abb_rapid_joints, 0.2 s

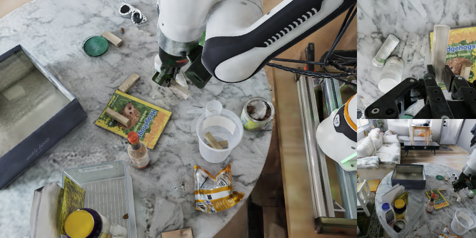R joints -2 -6 -5 -146 -7 150 28, 483 -68 170, 14 -7 -99, 51 86 1, 15. Camera 428 365 816, 3 -45 -89, -100 -7 0
MoveAbsJ [-2.3,-5.9,-5.3,-146.1,-6.5,150.5,27.8], vmax, fine, tool0;
g_MoveTo 15.4;

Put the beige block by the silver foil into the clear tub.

MoveAbsJ [-2.5,-19.6,-0.6,-156.9,-12.7,150.1,37.7], vmax, fine, tool0;
g_MoveTo 0.1;
